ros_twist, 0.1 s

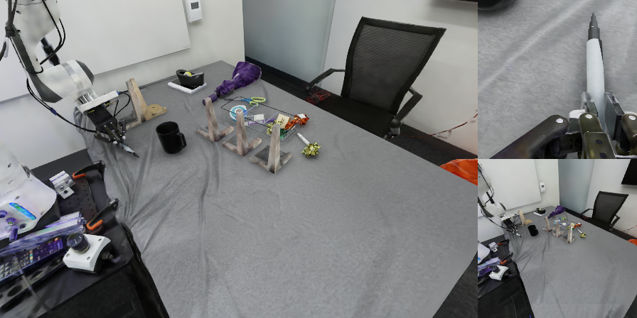R 301 180 32, 18 -68 -71, -97 -25 0, 14. Camera 263 -713 611, 40 62 -68, 81 -59 -6

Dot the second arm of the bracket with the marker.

twist: {linear: {x: -0.004, y: -0.001, z: 0.000}, angular: {x: 0.00, y: 0.00, z: 0.00}}
gripper: {position: 0.000}
